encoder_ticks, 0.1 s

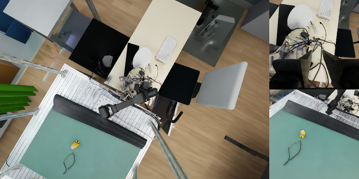R joints -14 111 90 -44 -24 -51, 47 460 141, -29 47 -83, 76 64 10, 30. Camera 42 332 969, -4 3 -100, 58 81 0
1885,3306,3066,1547,1781,1472,30

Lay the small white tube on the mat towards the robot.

1958,3453,3264,1502,1768,1463,30
